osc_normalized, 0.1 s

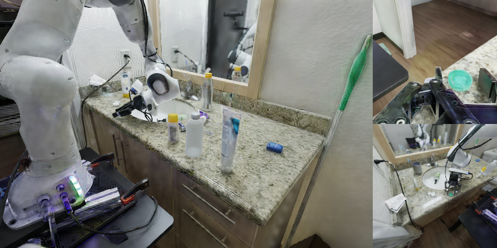R 339 289 16, -66 65 -38, 70 71 -1, 51. Camera -87 -574 398, 66 60 -44, 68 -74 1

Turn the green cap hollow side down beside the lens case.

[0.006, -0.001, 0.005, 0.000, 0.000, 0.000, -0.16]
